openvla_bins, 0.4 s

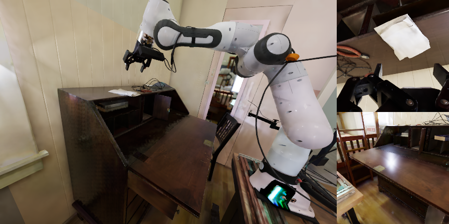R -201 -242 660, -50 60 62, -72 12 -69, 88. Camera 419, 16 -93 -33

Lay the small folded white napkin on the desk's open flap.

107 147 156 134 94 116 255
